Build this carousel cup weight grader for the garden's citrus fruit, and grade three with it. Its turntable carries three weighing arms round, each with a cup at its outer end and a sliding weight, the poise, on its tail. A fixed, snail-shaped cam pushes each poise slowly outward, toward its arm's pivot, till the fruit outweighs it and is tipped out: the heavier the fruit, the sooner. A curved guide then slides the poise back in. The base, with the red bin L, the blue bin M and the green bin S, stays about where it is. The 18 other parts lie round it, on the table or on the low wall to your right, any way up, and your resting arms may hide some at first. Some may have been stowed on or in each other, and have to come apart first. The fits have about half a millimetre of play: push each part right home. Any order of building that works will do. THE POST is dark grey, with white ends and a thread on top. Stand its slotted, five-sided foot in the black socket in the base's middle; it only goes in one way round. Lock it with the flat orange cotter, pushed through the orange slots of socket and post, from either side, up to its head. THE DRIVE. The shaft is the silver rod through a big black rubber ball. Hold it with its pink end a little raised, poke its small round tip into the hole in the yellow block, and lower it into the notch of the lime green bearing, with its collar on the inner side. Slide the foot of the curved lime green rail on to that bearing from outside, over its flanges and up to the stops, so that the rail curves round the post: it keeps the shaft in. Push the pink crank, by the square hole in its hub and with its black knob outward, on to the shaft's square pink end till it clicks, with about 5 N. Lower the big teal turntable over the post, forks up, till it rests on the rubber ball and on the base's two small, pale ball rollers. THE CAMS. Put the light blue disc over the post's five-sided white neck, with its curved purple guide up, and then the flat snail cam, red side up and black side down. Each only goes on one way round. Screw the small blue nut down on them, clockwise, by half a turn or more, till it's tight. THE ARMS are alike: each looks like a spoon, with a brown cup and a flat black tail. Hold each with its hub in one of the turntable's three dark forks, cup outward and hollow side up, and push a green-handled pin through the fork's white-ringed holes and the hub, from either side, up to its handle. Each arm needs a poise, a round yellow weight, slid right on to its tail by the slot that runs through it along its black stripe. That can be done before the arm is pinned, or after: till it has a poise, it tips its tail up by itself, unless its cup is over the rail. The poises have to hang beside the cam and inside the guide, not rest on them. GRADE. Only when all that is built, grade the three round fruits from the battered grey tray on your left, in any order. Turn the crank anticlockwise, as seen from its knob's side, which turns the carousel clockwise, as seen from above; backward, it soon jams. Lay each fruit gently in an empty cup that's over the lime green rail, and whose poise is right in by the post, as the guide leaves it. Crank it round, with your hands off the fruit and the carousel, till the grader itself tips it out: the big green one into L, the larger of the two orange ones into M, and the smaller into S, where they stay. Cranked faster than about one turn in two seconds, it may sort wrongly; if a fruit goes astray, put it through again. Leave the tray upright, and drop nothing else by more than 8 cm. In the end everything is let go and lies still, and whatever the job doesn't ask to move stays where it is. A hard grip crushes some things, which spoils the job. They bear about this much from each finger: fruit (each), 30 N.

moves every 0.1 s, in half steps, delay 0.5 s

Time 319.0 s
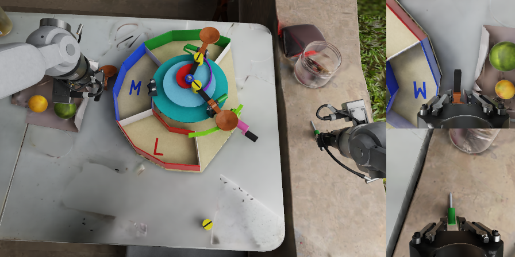C569 R588723330499592540598492521015e611587243 L431712363501596527400500506022e396586278

hold
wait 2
R498468500
R500434500
R500414506
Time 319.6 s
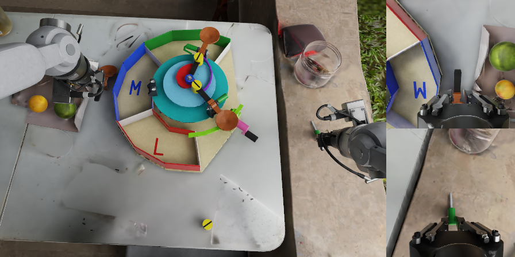C569 R588723330499592540598492521014e611586243 L431712363501596527400500506022e396586278

R502416504e462440466
R502418502e451434472
R504418502
R504452500
R502484502e486486497
Re490492505
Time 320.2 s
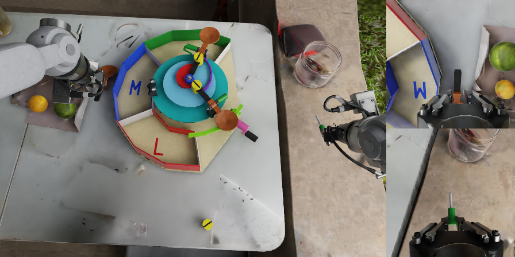C569 R588713330499592539598492521014e609581237 L431712363501596527400500506022e396586278

hold
hold
hold
hold
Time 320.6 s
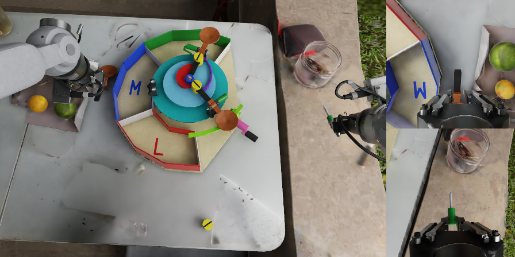C569 R588698330499592540597492521014e601571231 L431712363501596527400500506022e396586278

L500510502500500500505
L500518504500500500505
L500516502
L502512502
L502512504e518496509
L502512504e521494511
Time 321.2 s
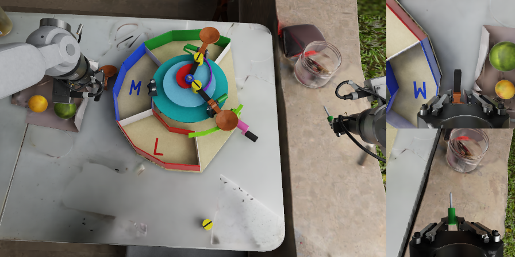C569 R588699330499592540598492521014e600570232 L431713363501596527400500506022e396586279

L496512502
L496510504
L498512502
L498512502
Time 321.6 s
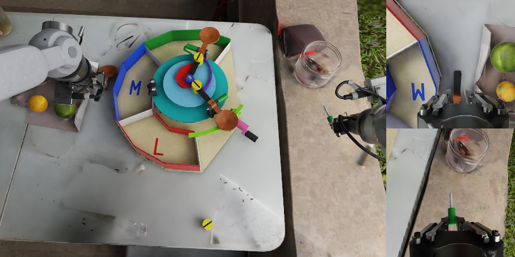C569 R588699330499592540598492521014e600570232 L431715364501596527400500506026e396588280

L498508500
L498504500e512494503
Le512494503
hold
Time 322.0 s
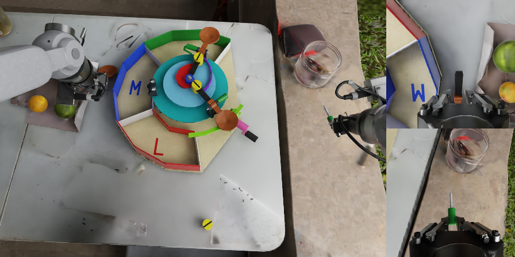C569 R588698330499592540598492521014e600570232 L432718365502596527400500506026e399587282

hold
hold
L500498502500498500474
L500500500500498500474
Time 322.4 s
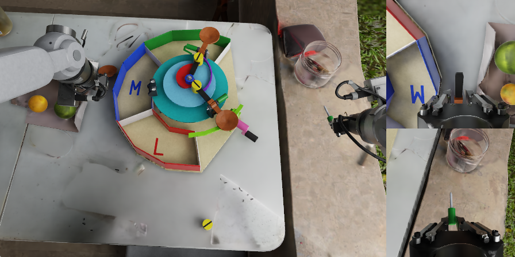C569 R588699330499592540598492521014e600570232 L432719364502596527400500507026e400588282

L500500500500500500485
L498500500500500500487
L500500500500500500487
L500500500500500500487
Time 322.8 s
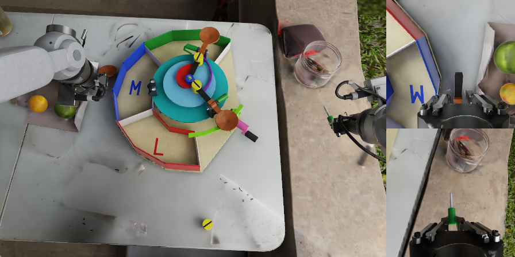C569 R588699330499592540598492521014e600570232 L432719365501596527400500506021e400587282

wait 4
L500466500
L500434500
L502414506
L502414504
L500416504e518452465
L500416504e522452465
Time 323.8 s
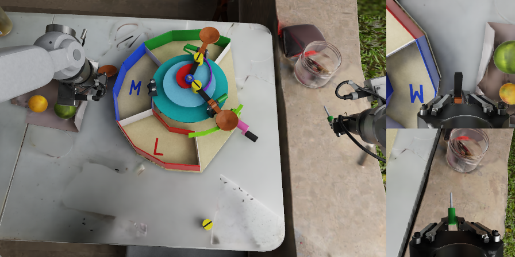C569 R588699330499592540598492521014e600570232 L431719365501596527400500506014e400587282

L496448506
L498480506
hold
hold
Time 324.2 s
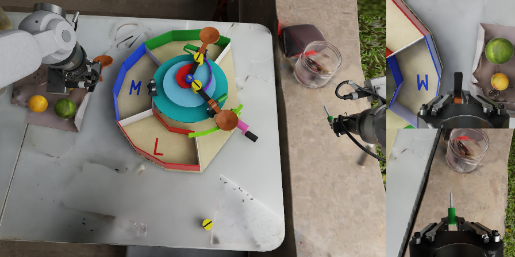C569 R588699330499592540598492521013e600570232 L432702364502597526400500506014e400579276

hold
L502500502e502500500
L507496510504496498490e504500502
L517490523508490494490e506498502
